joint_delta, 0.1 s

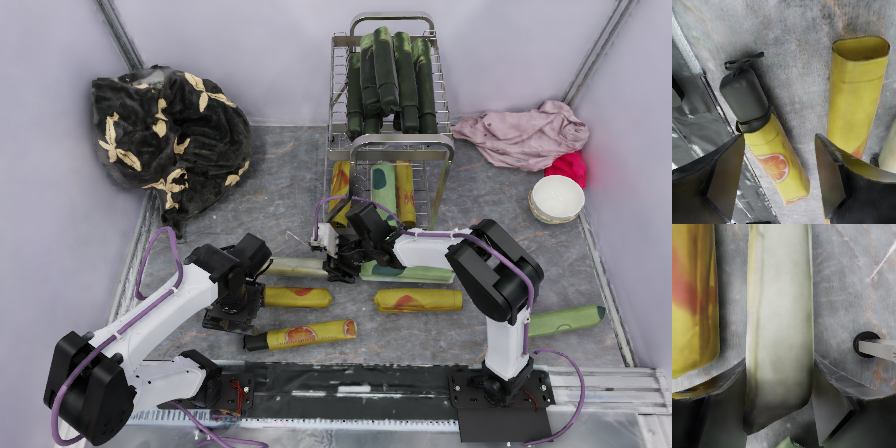R joints 42 111 60 1 -32 -33, 278 45 21, 4 77 -64, 100 -6 0, 40. L joints -31 66 45 -71 -6 -112, 136 205 82, 2 10 -99, 99 -16 0, 57. Camera -158 12 962, 51 2 -86, 0 -100 -2

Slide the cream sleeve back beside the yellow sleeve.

R503503502493499498518 L500500500500500500499
